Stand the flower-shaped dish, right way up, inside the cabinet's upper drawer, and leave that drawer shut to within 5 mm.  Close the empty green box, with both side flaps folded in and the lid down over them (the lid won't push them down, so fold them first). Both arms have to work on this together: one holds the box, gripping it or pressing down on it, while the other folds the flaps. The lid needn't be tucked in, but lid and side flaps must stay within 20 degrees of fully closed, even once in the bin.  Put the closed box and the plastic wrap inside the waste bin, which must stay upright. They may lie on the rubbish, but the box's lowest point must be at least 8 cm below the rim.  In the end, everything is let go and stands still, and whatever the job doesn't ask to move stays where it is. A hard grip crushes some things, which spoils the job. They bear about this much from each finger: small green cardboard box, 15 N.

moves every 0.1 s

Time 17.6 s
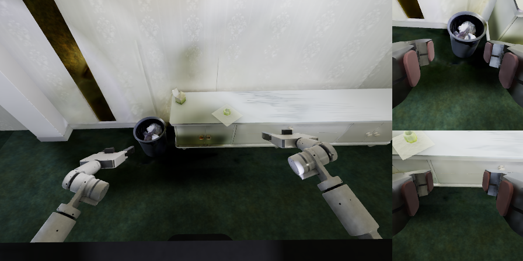C552 R613712405503571571600498498101e620648246 L397726394497569572600501503102e391651232 E500550

R502502500e500501498
R505505499502501500500e498502492 L498501499
R512510498504503501500e496503485 L498501499
R518517493504504501500e494504479
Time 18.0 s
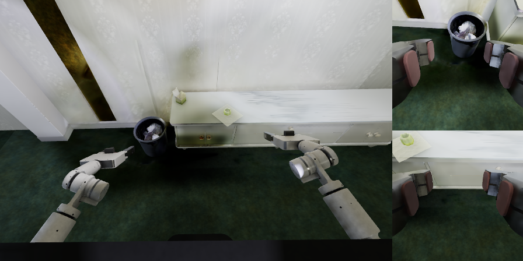C552 R618714405505568573600499495101e619649242 L397726394497569572600501503102e391651232 E500550

R524522489504504500500e493504474
R528527483505503500500e493504469
R529532475505503500500e491503464
R529536466504503499500e490502461
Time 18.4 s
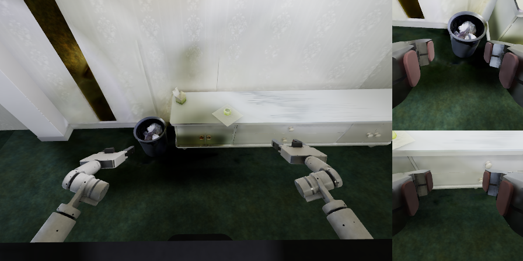C552 R631726397509562578599498490101e616650229 L397726394497569572600501503102e391651232 E500550

R527539458504502499500e490500459
R521540451504500499500e489498458
R515541444503499499500e489496458
R508540439501498499500e489494459
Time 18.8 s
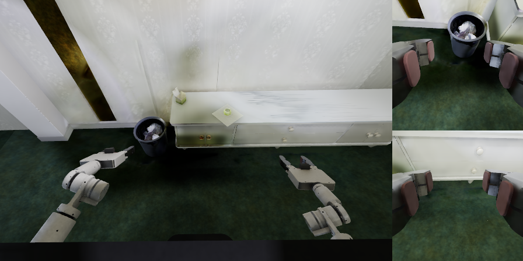C552 R640742377510557581599496490101e612649212 L397726394497569572600501503102e391651232 E500550

R501537436501497500500e489492461
R495533436500497501500e490491463
R491530437499496502500e491490467
R487524443500496502500e491491472
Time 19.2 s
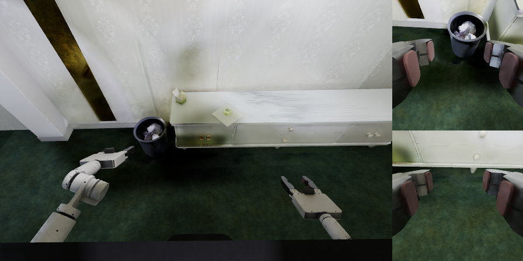C552 R639755351505556582600497496101e608646198 L397726394497569572600501503102e391651232 E500550

R488520451499496501500e492491477
R488514463499498502500e494493483
R493507478e496496490
R495502491e498498495
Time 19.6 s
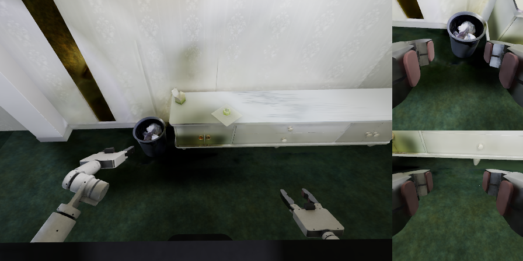C552 R636760339503557582600498498101e606643192 L397726394497569572600501503102e391651232 E500550

R496500498
R496499500
R496499500
R496499500
R497499500
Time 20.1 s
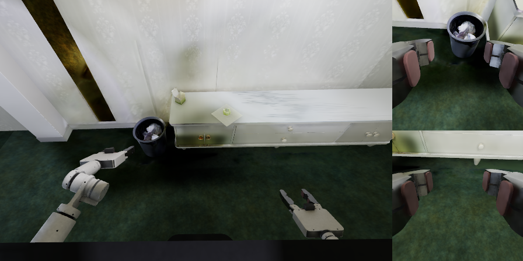C552 R635760338502557582600498498101e606643191 L397726394497569572600501503102e391651232 E500550

R498499499
hold
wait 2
B504498501
B509496501
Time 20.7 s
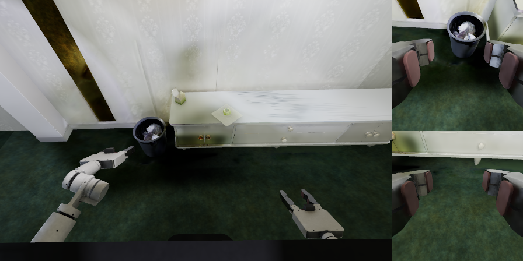C552 R635760338502557582600499498101e606643192 L397726394497569572600501503102e391651232 E500550

B513494501
B517493501
B518492501
B518492500
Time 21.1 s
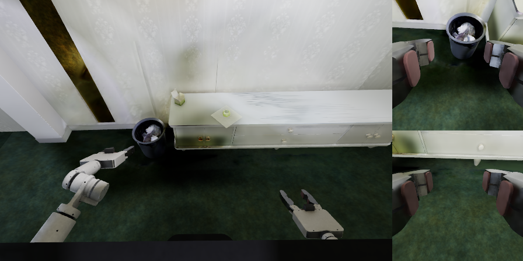C550 R633756345501557582600499499101e606639198 L395722398496569572600501504102e390646237 E500550

B518491500
B518491500
B518491501
B518492501
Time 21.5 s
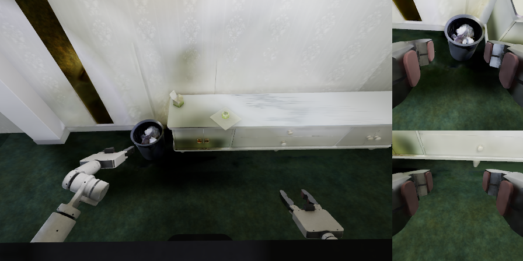C552 R627760343502557582600499499101e599643196 L389726398497569572600501503102e384651236 E500550

B518492500
B518492500
B518492501
B518491501
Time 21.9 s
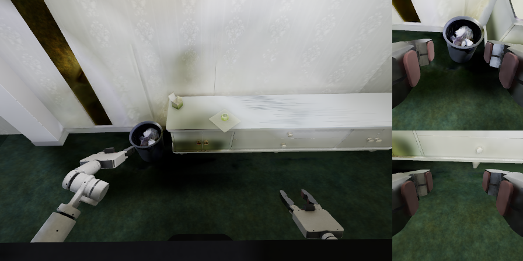C551 R627755345501557582600499499101e599638198 L388720398496569572600501504102e384645237 E500550

B518491500
B518491500
B518492501
B518492501
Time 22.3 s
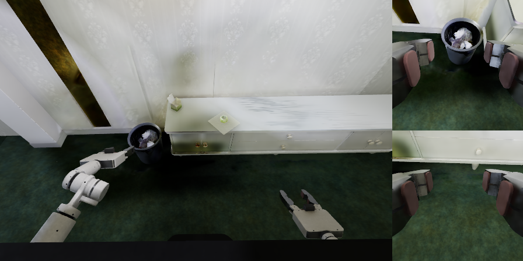C552 R622758342501557582600499499101e594641195 L383724396496569572600501504102e379648234 E500550

B518492500
B518492500
B518492501
B519491500
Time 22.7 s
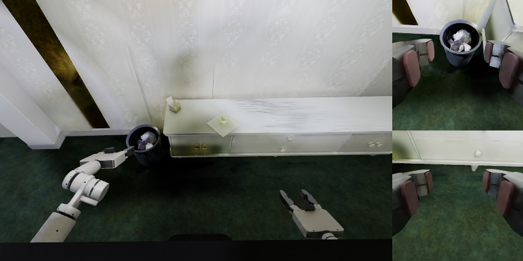C552 R628763341502557582600499498101e599646194 L390729397497569572600501503102e384653235 E500550

B519491500
B519491501
B518491500
B518492500
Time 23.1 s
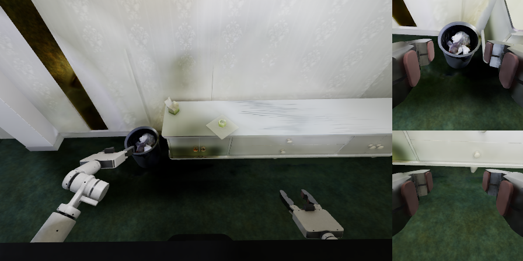C551 R629757346501557582600499500101e603640199 L390722398496569572600501504102e387647236 E500550

B518492501
B518492500
B518492500
B518492501
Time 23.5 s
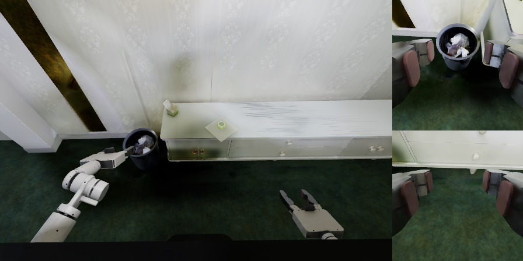C551 R626759345502557582600499499101e598642198 L387725399497569572600501503102e383649237 E500550

B518492501
B518491500
B518491500
B518491501
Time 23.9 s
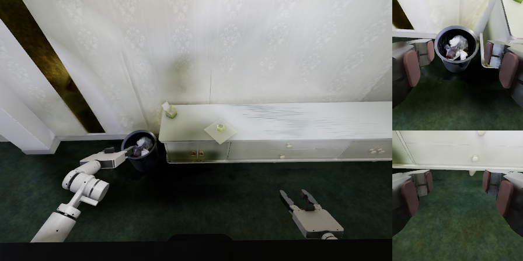C551 R630758344502557582600499499101e601641197 L392724399497569572600501503102e386649238 E500550

B518492501
B518492500
B518492500
B518492501
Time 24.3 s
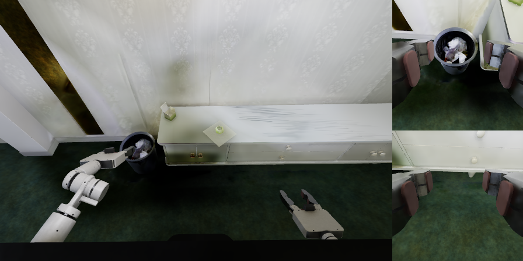C551 R631758347501557582600499500101e604640199 L392723398496569572600501504102e389648237 E500550

B518491500
B518491500
B518491501
B518492501
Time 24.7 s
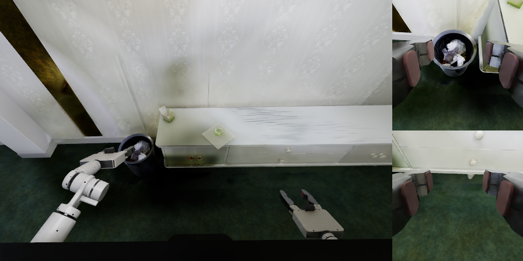C551 R629762344501557582600499500101e602645197 L390727397496569572600501504102e386652235 E500550

B518492500
B518492500
B518492501
B519491501
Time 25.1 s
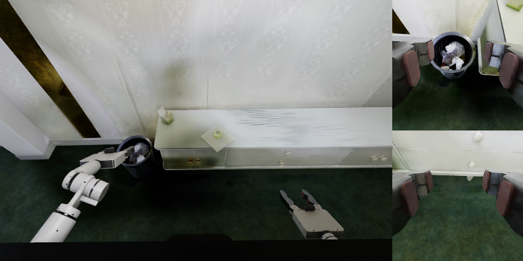C551 R629756348501557582600499500101e602639201 L389722400496569572600501505102e387647238 E500550

B519491500
B519491500
B518491501
B518492501
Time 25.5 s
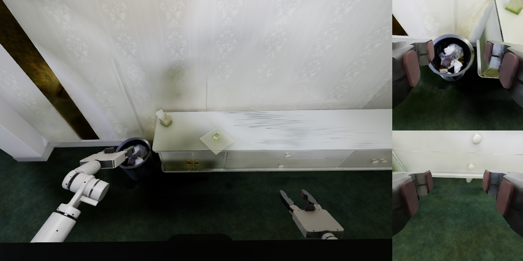C551 R628759344501557582600499500101e602642197 L389725396496569572600501504102e386650234 E500550

B518492500
B518492500
B518492500
B518491501
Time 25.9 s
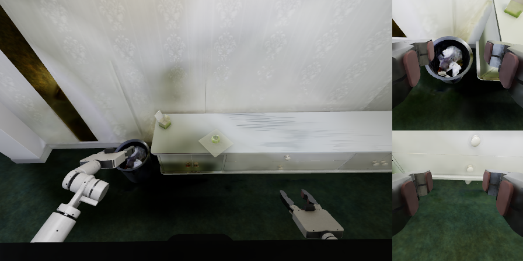C551 R629758345501557582600499500101e602641198 L390724397496569572600501504102e387649235 E500550

B518491501
B518491500
B518492500
B518492500
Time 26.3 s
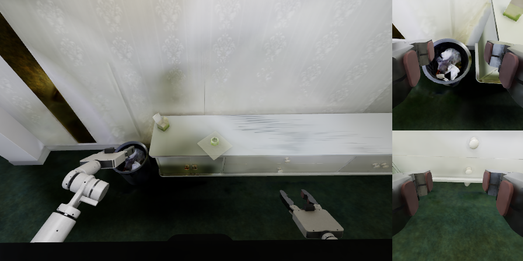C551 R626758343502557582600499499101e598641196 L388724398497569572600501503102e383649236 E500550

B518492500
B518492501
B518492501
B518491500
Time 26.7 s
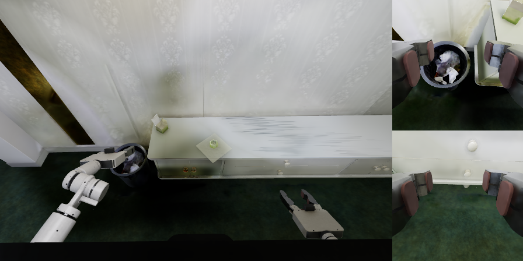C551 R630756346502557582600499499101e602639199 L392722400497569572600501503102e387647239 E500550

B518491500
B518491501
B518492501
B518492500
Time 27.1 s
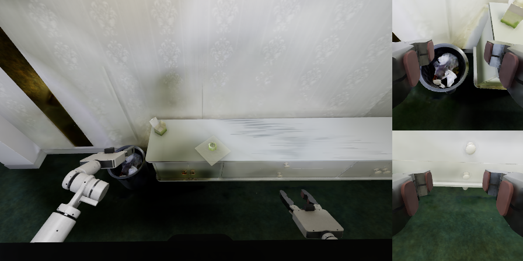C552 R628762345500557582600499500101e602645197 L389728395496569572600501505102e387652234 E500550

B518492500
B518492501
B519491501
B519491500
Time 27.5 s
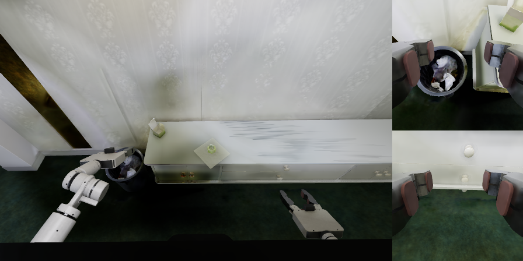C551 R626758348501557582600499499101e598641201 L387724401496569572600501504102e383649239 E500550

B519491500
B518491501
B518492500
B518492500
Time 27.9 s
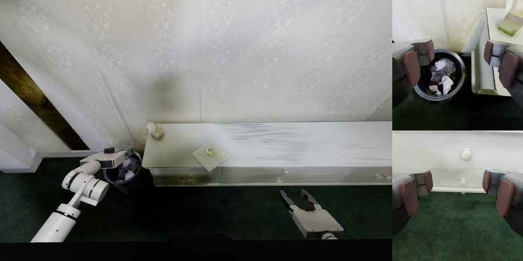C552 R627761343502557582600499499101e598643196 L389726398497569572600501503102e383651236 E500550

B518492501
B518492500
B518492500
B518492501
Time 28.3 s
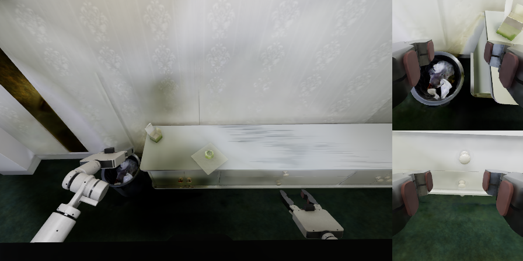C551 R629760346501557582600499500101e602643199 L390726398496569572600501504102e386651236 E500550

B518491501
B518491500
B518491500
B518491501
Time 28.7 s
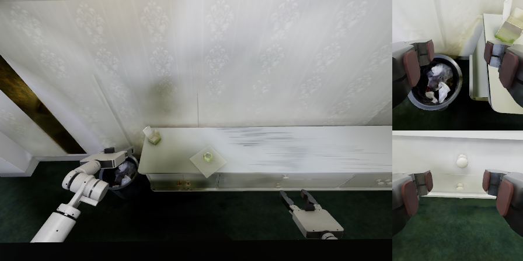C551 R626758345502557582600499499101e597641198 L387724400497569572600501503102e382648238 E500550

B518492501
B518492500
B518492500
B518492501
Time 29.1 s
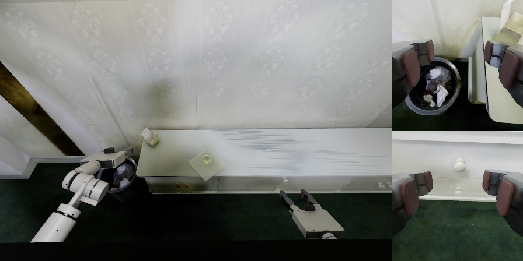C550 R630756347501557582600499499101e603639200 L392722401496569572600501504102e387646239 E500550

B518491500
B518491500
B518491501
B518492501
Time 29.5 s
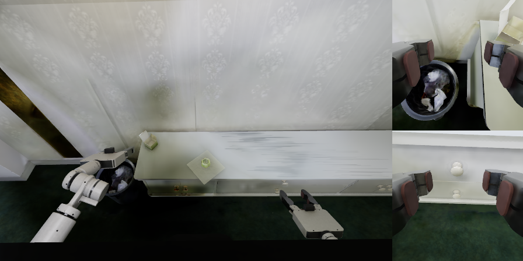C551 R630758343501557582600499499101e603641196 L392724396496569572600501504102e388648234 E500550

B518492500
B518492500
B518492501
B519491501
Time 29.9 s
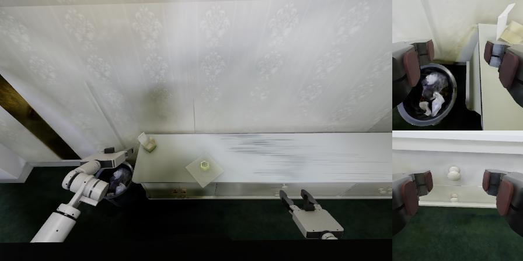C552 R625760340502557582600499498101e596643193 L387726396497569572600501503102e381651234 E500550

B514493500
B509495500
B505497500
hold
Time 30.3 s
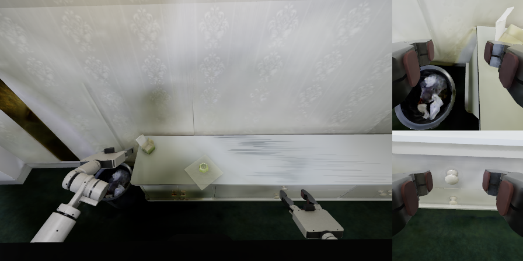C551 R625760344502557582600499499101e597643197 L387726399497569572600501503102e382650237 E500550

hold
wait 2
R498505503
R496511505500499500500
R496512506
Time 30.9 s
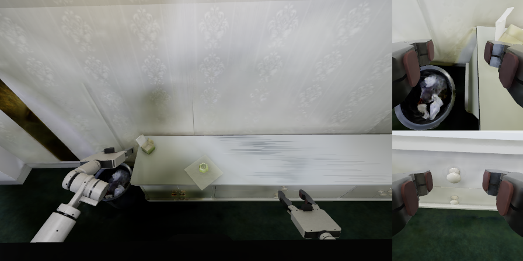C551 R624763344501558582600499500101e596644199 L387726399497569572600501503102e382650237 E500550

R497510506
R497509505
R497509505
R498508504e491505512
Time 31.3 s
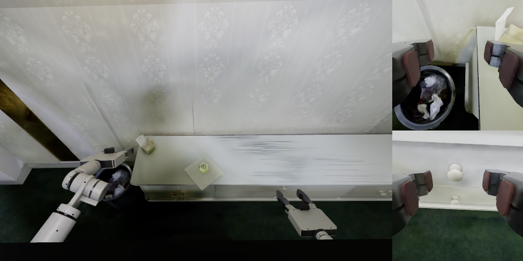C551 R623767346501557582600498500101e595646204 L387726399497569572600501503102e382650237 E500550

R498506504e491504512
R500506505
R499505505
R499504504
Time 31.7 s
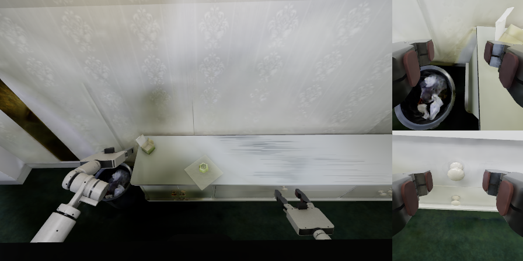C551 R622769348501558582600499500101e593647208 L387726399497569572600501503102e382650237 E500550

R499504504
R499504504
R499503502
R500502502
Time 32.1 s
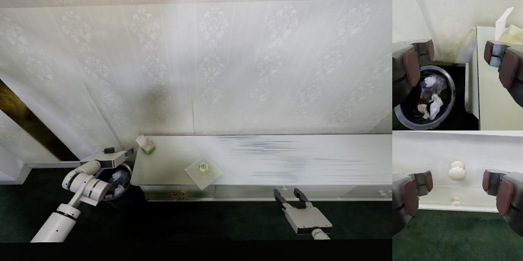C551 R622771349501558582600499500101e592648210 L387726399497569572600501503102e382650237 E500550

R500502503e495502508
R500502504e494502509
R501502503
R501501503
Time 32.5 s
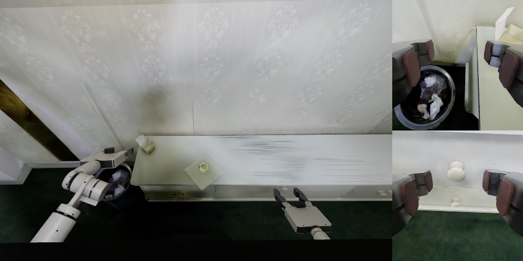C551 R622771351501557582600499499101e591648212 L387726399497569572600501503102e382650237 E500550

R500501503
R500501502
R500501502
R500501502
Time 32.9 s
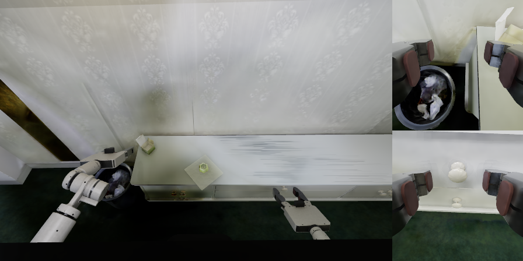C551 R622772352501557582600499499101e591649214 L387726399497569572600501503102e382650237 E500550

R501501502
R501501502
R500501502e495502507
R500502502e494502507
